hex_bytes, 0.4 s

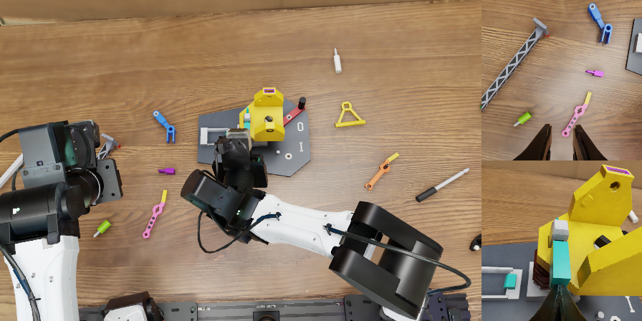R -17 786 307, 14 40 90, 98 -19 -7, 1. L -266 663 203, -8 89 44, 98 0 18, 17. Camera 900, -3 94 33, 100 4 0

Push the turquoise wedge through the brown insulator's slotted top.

7FE803809800800800FCA800800800800800800D59
